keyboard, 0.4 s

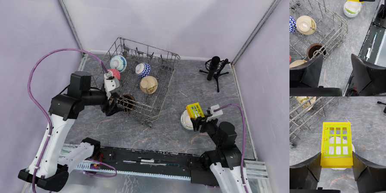R 284 777 338, -29 30 91, 95 4 30, 63. L -101 626 342, 82 48 30, 35 0 -94, 65. Camera 940, 1 86 51, 100 -1 0

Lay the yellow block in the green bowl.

R> x13
